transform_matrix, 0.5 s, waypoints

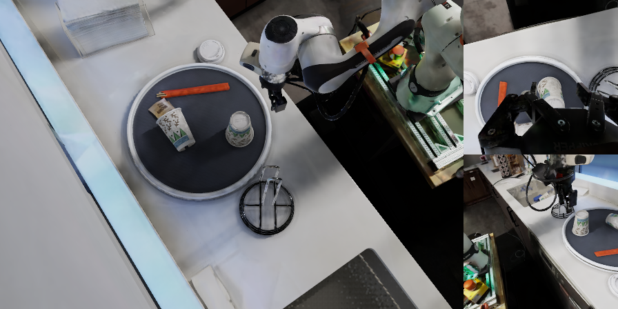R 504 -132 204, 2 2 -100, 12 99 2, 67. Camera 864 336 1495, -14 -27 -95, -89 46 0
matrix: -0.992 0.123 0.017 0.504 0.123 0.992 0.016 -0.132 -0.015 0.018 -1.000 0.204; gripper: 0.067

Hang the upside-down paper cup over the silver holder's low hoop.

matrix: -0.977 0.214 -0.002 0.588 0.214 0.977 0.001 -0.129 0.002 0.001 -1.000 0.126; gripper: 0.066
